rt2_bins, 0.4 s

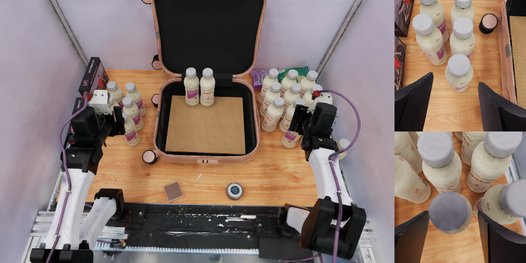R 353 -359 179, 85 -13 -50, -14 -99 1, 59. L 264 322 247, 92 5 -39, 5 -100 -1, 57. Camera -189 -25 961, 51 6 -86, 10 -100 -2

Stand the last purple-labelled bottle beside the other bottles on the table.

0 121 156 168 128 123 141 84 128 128 128 128 128 128 89
